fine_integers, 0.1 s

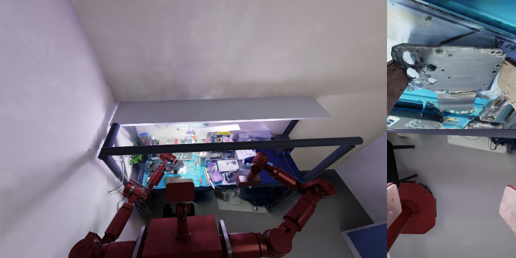R 334 -413 147, 1 -1 -100, 2 -100 1, 74. L 559 82 29, 27 8 -96, -26 96 0, 69. Camera -62 -35 1186, 68 -4 -73, -6 -100 0
33361,-41278,14659,31336,265,208,7400,55921,8196,2867,-3804,28358,613,6851

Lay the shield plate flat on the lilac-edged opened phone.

33364,-41283,14655,31339,259,210,7396,55907,8212,4795,-3779,28301,552,6174
